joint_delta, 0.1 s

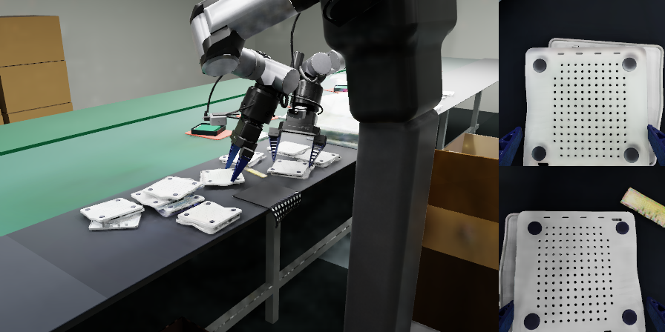R joints -42 -47 65 -104 -72 52 -146, 245 -29 19, -14 56 -82, 95 32 6, 103. L joints -65 35 -88 -104 43 93 -52, 314 161 25, 27 39 -88, 76 -65 -6, 103. Camera -445 1022 454, 59 -73 -34, -78 -63 0

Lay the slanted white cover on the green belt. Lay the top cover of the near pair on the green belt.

R480524501540464523483500 L511519487466463487480500
